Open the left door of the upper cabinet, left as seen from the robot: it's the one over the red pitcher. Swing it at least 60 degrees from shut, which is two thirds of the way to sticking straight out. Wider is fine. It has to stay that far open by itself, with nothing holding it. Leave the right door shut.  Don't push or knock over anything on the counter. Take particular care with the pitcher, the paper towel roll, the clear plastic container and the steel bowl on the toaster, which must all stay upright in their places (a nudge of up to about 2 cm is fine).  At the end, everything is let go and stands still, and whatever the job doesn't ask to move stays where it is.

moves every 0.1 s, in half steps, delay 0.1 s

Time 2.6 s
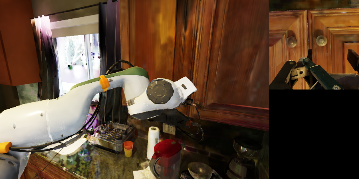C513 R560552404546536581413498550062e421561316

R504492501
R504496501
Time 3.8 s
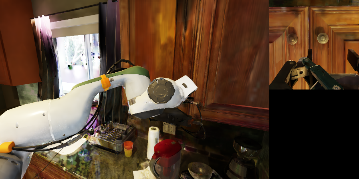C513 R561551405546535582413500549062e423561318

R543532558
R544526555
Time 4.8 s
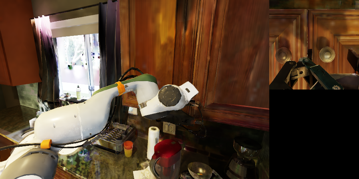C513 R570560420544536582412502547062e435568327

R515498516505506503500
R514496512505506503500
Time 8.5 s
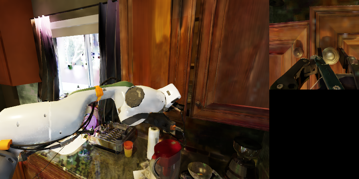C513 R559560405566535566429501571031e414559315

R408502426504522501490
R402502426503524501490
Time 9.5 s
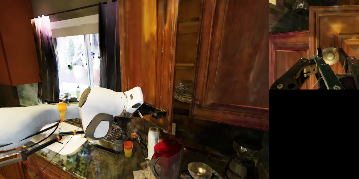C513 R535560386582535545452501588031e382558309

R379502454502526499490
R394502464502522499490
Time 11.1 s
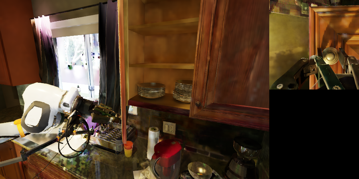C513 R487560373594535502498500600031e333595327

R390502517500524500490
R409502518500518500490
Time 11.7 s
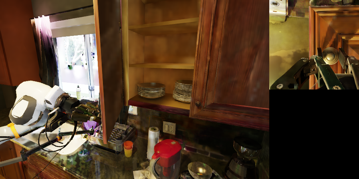C513 R469560374593534485516500599031e327609331

R441502525500510500540e492516496
R464502520501504502540
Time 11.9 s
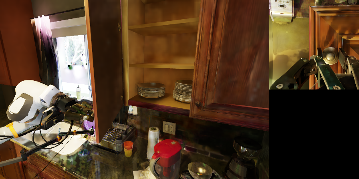C513 R462560376592533479522501598031e326612332

R478502517501498504540
R484504509503500503540
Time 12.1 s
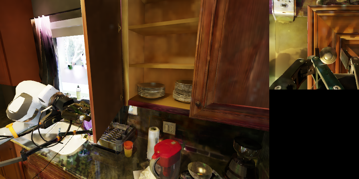C513 R460560378592532478523501597047e325613333

R485504505504500505535
R484504503504500505527e498482473
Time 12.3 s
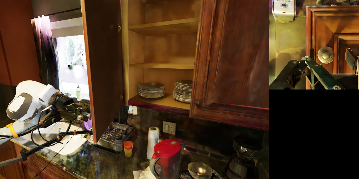C513 R460560378592532477523501597059e326613333

R457484509504500505519e498478467
R432464517504498505511
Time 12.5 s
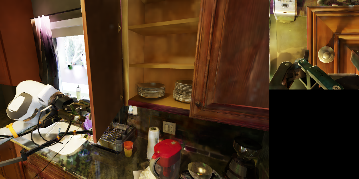C513 R458559377592531475526501597080e325612332

R406446527504494507500
R394432529504494507500
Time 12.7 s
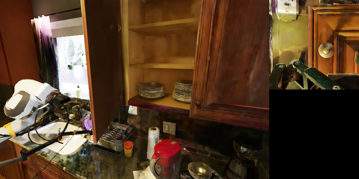C513 R454557379592531475526501597083e325612331

R422448518504494507500
R455468510505494509500e506466477
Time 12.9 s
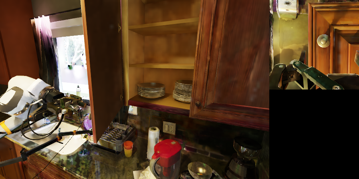C513 R446552381592530475526501597083e325612330

R486488502503494510500e506468479
R499498498503496510500
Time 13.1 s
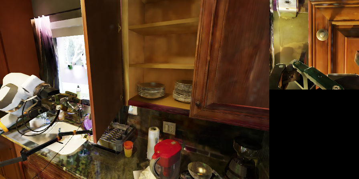C513 R443550382592530476525500597083e325611330

R501502497503496510500
R497502499503496510500
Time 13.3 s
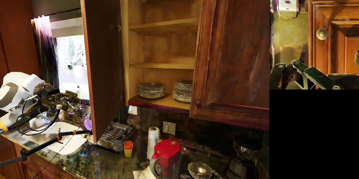C513 R443549382592531476525501597083e325610330

R496502499502494508500
R496500499502496506500
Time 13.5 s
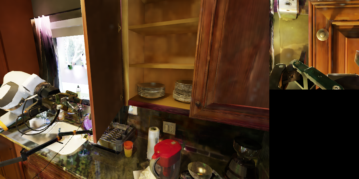C513 R443550382592532476525500597083e326609329

hold
hold
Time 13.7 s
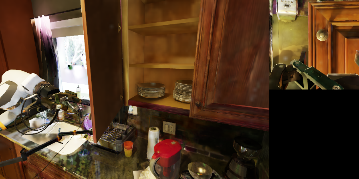C513 R443550382591534478524500597083e326608328

hold
hold
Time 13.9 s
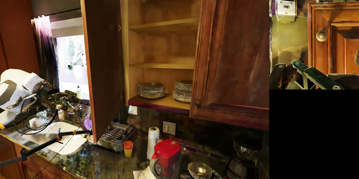C513 R443550382591535478523500597083e326607327

hold
hold
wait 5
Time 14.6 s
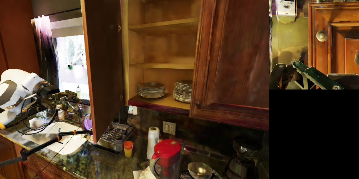C513 R443550382591535478524500597083e326607327

hold
hold
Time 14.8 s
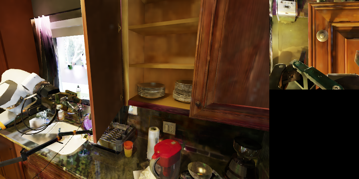C513 R443550382591535478524500597083e326607328

hold
hold
hold
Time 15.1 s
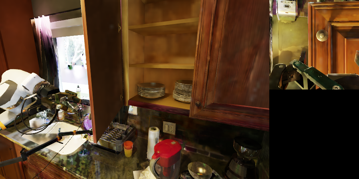C513 R443550382591534478524500597083e326607328

done
